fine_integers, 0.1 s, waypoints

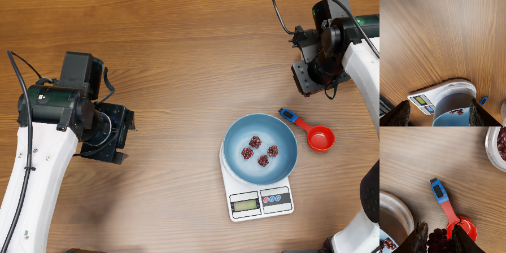R 376 -219 158, 11 3 -99, 28 -96 0, 17. L 250 167 209, 8 -29 -95, 96 -25 15, 48. Camera 33 42 912, 33 0 -95, -4 -100 -1
37616,-21926,15846,-30864,-4381,-1743,1725,24958,16702,20891,22717,17225,-1682,4811

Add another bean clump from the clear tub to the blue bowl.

31774,-17699,15846,-30489,-7167,-388,1008,25016,16641,20933,22755,17337,-1570,4804
